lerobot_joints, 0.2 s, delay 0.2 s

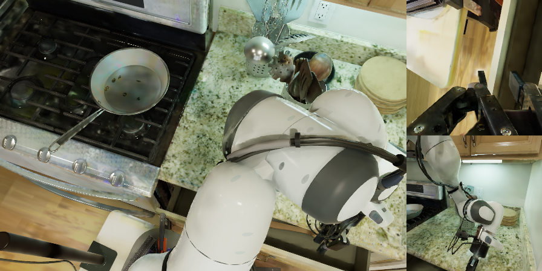R joints -2 36 -33 -124 4 116 40, 262 -271 10, -65 15 -74, 75 22 -62, 34. Camera 43 -2 964, 39 16 -91, 39 -92 0
{"j1.pos": -1.9, "j2.pos": 36.2, "j3.pos": -33.4, "j4.pos": -124.3, "j5.pos": 4.2, "j6.pos": 115.7, "j7.pos": 40.5, "grip.pos": 39}

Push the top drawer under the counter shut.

{"j1.pos": 0.1, "j2.pos": 27.3, "j3.pos": -38.5, "j4.pos": -134.5, "j5.pos": 7.7, "j6.pos": 126.3, "j7.pos": 50.0, "grip.pos": 31}
